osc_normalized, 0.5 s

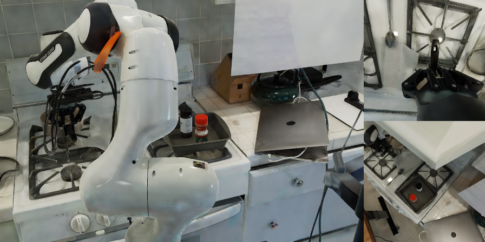R 579 326 88, 0 0 -100, -47 88 0, 19. Camera -571 -57 748, 88 -1 -48, -1 -100 0

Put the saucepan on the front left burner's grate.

[-0.003, 0.001, 0.000, 0.000, 0.000, 0.000, 0.99]
